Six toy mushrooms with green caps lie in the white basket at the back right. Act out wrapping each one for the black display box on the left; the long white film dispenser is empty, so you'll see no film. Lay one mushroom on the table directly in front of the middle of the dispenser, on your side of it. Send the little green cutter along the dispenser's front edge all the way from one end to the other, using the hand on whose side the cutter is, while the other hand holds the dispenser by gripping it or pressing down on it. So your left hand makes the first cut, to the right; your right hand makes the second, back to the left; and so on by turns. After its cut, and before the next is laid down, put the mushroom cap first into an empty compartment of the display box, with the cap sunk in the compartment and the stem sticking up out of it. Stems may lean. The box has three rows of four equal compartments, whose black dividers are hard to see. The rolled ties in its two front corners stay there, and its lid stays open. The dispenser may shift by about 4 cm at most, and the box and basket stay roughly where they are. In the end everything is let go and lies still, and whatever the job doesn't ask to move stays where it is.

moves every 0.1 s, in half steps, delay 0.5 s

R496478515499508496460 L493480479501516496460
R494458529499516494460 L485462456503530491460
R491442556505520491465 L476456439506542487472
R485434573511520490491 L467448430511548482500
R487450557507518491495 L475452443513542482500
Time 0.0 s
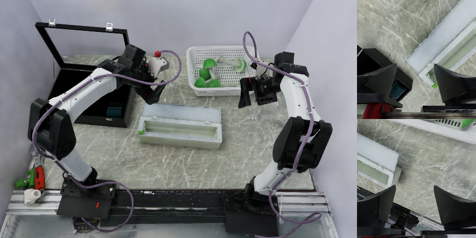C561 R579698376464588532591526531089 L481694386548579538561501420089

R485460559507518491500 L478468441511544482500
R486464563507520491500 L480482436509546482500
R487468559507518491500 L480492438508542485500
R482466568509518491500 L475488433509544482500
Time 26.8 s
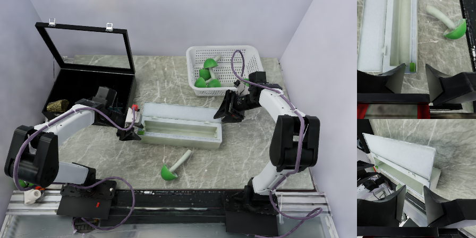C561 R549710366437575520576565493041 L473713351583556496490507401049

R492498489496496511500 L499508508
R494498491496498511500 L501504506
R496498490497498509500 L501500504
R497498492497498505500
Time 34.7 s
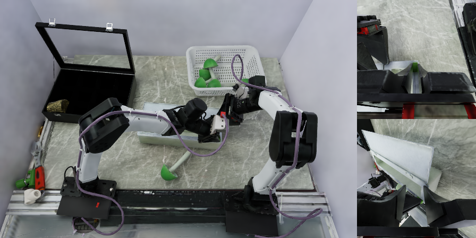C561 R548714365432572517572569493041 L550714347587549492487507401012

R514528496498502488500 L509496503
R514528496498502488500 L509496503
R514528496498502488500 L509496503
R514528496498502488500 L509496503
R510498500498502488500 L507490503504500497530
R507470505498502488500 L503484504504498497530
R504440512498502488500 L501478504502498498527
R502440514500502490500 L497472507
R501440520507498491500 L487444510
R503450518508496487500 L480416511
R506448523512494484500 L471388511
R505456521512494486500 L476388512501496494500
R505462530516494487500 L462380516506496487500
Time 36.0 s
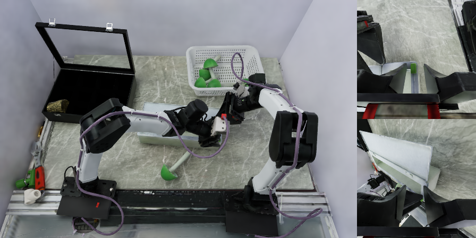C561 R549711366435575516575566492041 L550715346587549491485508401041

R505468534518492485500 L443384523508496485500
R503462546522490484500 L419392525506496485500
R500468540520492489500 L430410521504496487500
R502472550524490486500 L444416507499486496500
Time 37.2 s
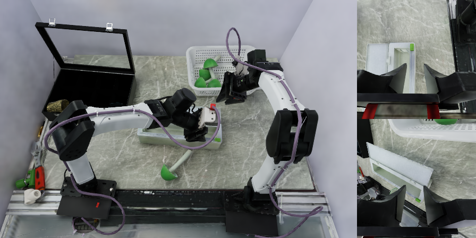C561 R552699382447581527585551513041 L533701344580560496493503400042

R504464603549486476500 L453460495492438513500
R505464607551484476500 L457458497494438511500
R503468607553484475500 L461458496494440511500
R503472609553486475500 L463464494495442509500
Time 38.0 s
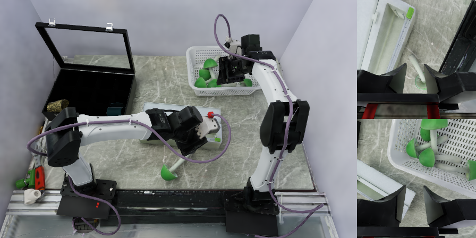C561 R554696405459579546589524538041 L520706334553583517534497406042

R496494588543492487500 L488512498497456505500
R495494568533494491500 L497502505500464498500
R493500548523498494500 L500498510501472496500
R493506530515498496500 L500496514503480495500
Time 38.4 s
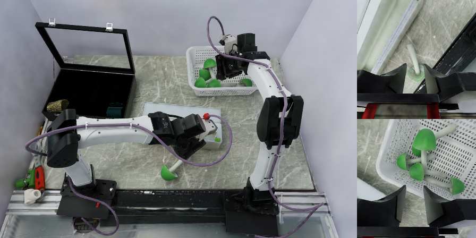C561 R555699416464575555588508547041 L515706329540589523553498415042

R493510519512500498500 L498500514503484495500
R492514515508500499500 L498504512505486495500
R494512515506500499500 L496502513505488495500
R494510515506502499500 L498504512505488495500
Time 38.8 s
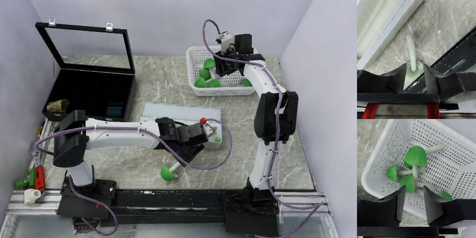C561 R555701426465569564586495552041 L513711326529592525564500423042

R494508515508502499500 L502502514505488493500
R494508513508502499500 L504502514505488493500
R492504513508500499500 L506498515507488491500
R492500513508500499500 L508492515507490491500
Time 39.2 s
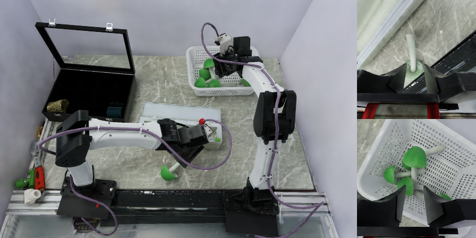C561 R555704427466569564585494552041 L512713325527593525567501425042

R492494515508500501500 L509488517506490489500
R494492513508500501500 L509486517506490489500
R494492513508502501500 L509486517506490489500
R494490513508502501500 L507484517507490491500
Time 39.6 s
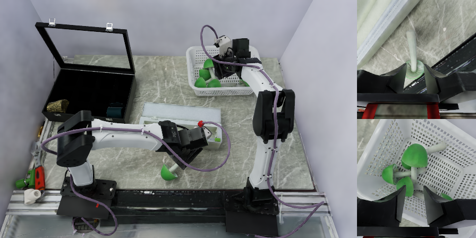C561 R555707427466569564585494552041 L511716325524594524567502426042

R494492511506502501500 L506484515507490491500
R495494507 L506484513505492491500
R499496504 L503484508503494493500
L501484504501498496500
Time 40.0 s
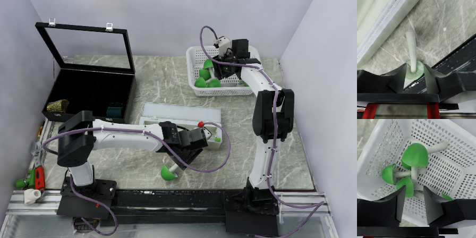C561 R555708427466569564585494552041 L511717325525594524567502426042

L500486502
L500488502
L500494500
hold
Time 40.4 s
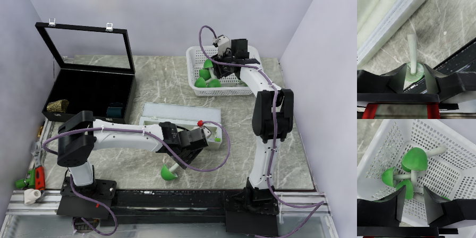C561 R554707429466567566585492552041 L512717326525593527569502428042

hold
hold
R498520514502500500500 L511526504501496496500
R494536529506500499500 L520552509502494489500
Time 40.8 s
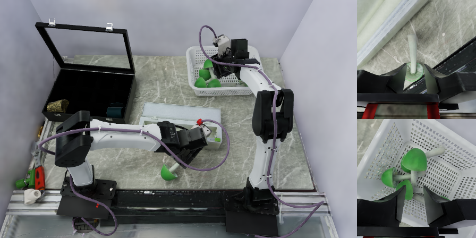C561 R554706429466567566585492552041 L512715326527592528570501429042

R494534529506502499500 L520552509502494489500
R492538528 L511564506501496496500
R490530524504500501500 L511562506
R489516522506498501500 L507558505
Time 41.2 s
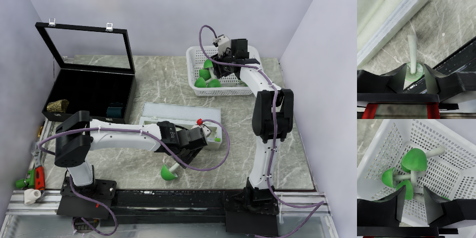C561 R554707429466567566585492552041 L512715326527592528570501429042

R491518520 L496562503499498506500
R493512517 L494556503497498509500
R491504520506498501500 L492554501497498509500
R491498518506498501500 L486554500498498511500
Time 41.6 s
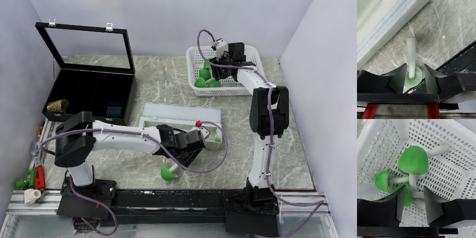C561 R554714432467568566586492551041 L513720326531590529571499429042

R491498518506498501500 L486544500497498509500
R490500516 L490536502499498506500
R492502515 L494530503
R492504513502498500500 L494528503
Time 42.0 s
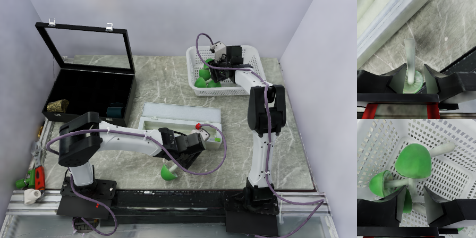C561 R553720433467568565586492551041 L513725326530591529571499429042

R494504511 L494528503499498506500
R493500509 L492528503499498506500
R495496507 L492526501499498506500
R495494507 L494518501
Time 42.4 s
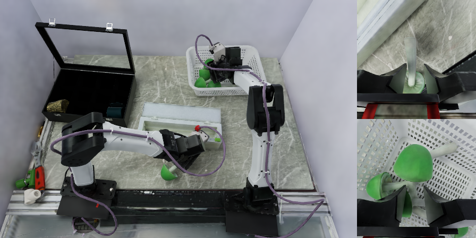C561 R553722435467568566586492551041 L512727326529591529571500429042

R495492507 L498506500
R495494507
R495492505
R496492503
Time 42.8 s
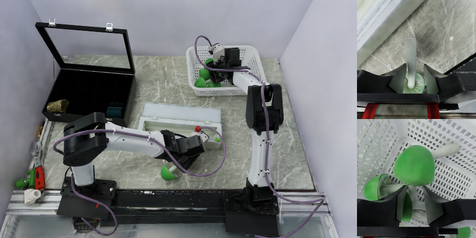C561 R552723435467567566586492551041 L512729326528592529571501430042

R498494500
R498494500
R500494502
R500494502
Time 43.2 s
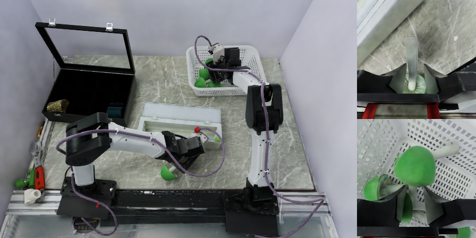C561 R552724436467567566586492551041 L512731326526592529572501430042

R500496502
hold
hold
hold
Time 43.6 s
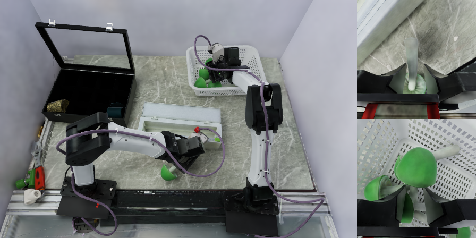C561 R552723436467568566585492551041 L512731326526592529572501430042

R500498500500500500465 L500500500500500500465
R500498500500500500465 L500498500500500500465
R500498500500500500477 L500500500500500500475
hold
hold
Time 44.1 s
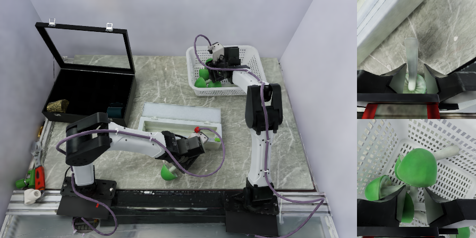C561 R552723436467568566585492551041 L512731326526592529572501430042

hold
hold
R496484499496500501500 L488472498499500506504
R493470495492502499500 L473446496498500511500
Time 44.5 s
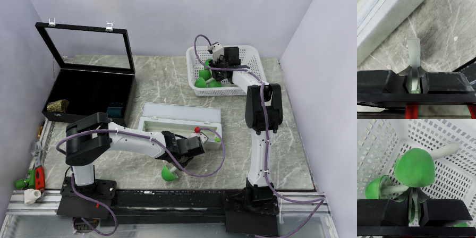C561 R552723436467568566585492551009 L512731326526592529572501430010

R491468495492502499500 L471438496498500512500
R486458500492502499500 L484408513505498503500
R484452503492502499500 L492386528511496494500
R485440506492502499500 L484378555520490489500
R483436507494502499500 L473376575528486485500
R485450494490500500500 L461394583530486487500
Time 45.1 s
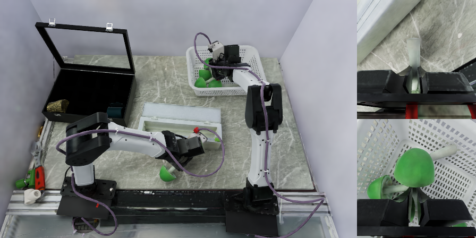C561 R551720436467569565585493552010 L509730326522593528571504430010

R487466482488498498500 L455410584531488491500
R488478476486498498500 L456424578529490493500
R488480465485494496500 L449434573528490496500
R486474460487490496500 L445442572526490496500
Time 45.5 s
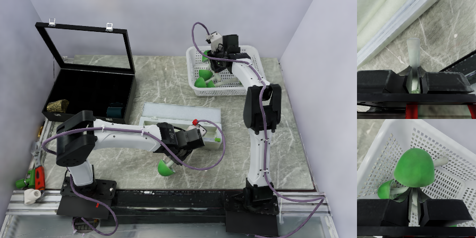C561 R548710439467568565585492553009 L508718330523592533574505433010

R485470456489488496500 L446444569526492496500
R481462446489486494500 L448442571527492494500
R480448438491482495500 L453440572527494492500
R479434434493480495500 L455440572529494489500
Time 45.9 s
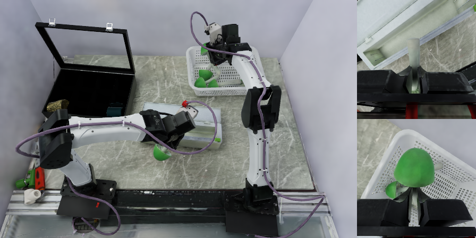C561 R546701439466570563584492554009 L502706342525585546580509441010

R479424428495478497500 L453440574529494489500
R480410426500478498500 L451442575531494489500
R478402426502478500500 L451444573531494489500
R476408425504478499500 L449446573531494489500
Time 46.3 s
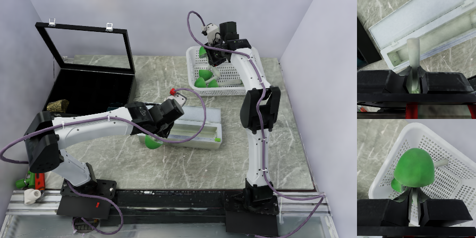C561 R544699434466575556581493558009 L493700352521580556585513448010

R476422425502478498500 L448448571531494489500
R476436423500478498500 L448448571531494489500
R477456419495476497500 L448448569531494489500
R478474414493476497500 L448448567530496487500
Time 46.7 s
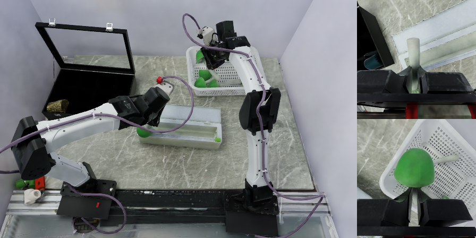C561 R541696425464580548576495565009 L484695363520573565588515455010

R480486412491476495500 L448446565532498487500
R480494410491478495500 L447446561532498487500
R478494412491478495500 L449442561534500486500
R480498410491478497500 L451440560534500486500
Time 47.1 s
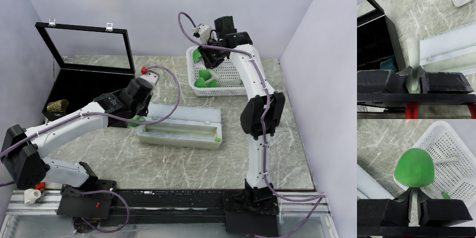C561 R537687417461580545569492572009 L472692373515566574592518465010

R487492433494484499500 L475448545529504489500
R489494431494484499500 L473446545531504489500
R487496429493482497500 L469446545533502489500
R482504414489480496500 L446444553537498488500
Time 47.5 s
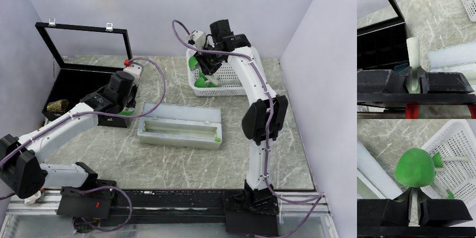C561 R534687407460584538561493579009 L460689381510558581595518475010

R485498430491482497500 L462444542533500491500
R485498430491482497500 L466442542535502492500
R486502427489482498500 L464440544539502492500
R484508413487480496500 L443440550543496491500
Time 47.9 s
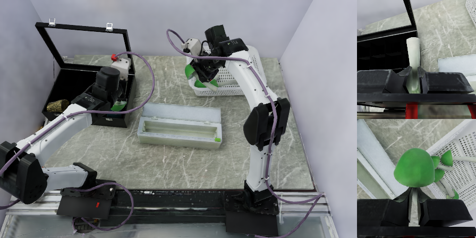C561 R531688399460586531554495584009 L451687387508550586597517481010

R477508404485478494500 L431440549545492491500
R475506405485478494500 L435436549547494492500
R476506411487478496500 L439438550549496492500
R482510410485480494500 L437444548550496494500
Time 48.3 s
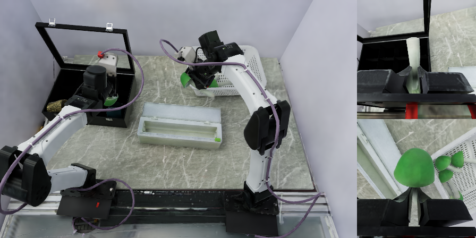C561 R528690391460588525547496588009 L441685393504543590598516489010

R484512409485480494500 L435452547548494496500
R484510411487480494500 L436452543548494496500
R488512409487480494500 L436452543548492496500
R491512406487480496500 L434454543548492496500
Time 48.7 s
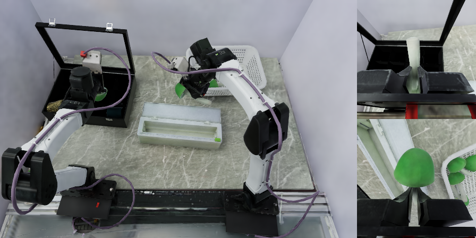C561 R522692381461591516537500593009 L427684398495531595599513501010

R494512412487482496500 L440458540546492497500
R495514406485482494500 L447474535542494497500
R492518400485480494500 L456484531538496500500
R498516409485484494500 L472482527533500501500
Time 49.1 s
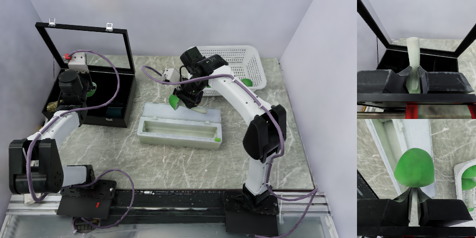C561 R517695371464593507528504596009 L414685403486518597599509513010

R499518407485484494500 L487498520527502502500
R499516407485484496500 L500510514521506503500
R503516415487486496500 L506512511517506503500
R496522412488484498500 L507528509512506502500
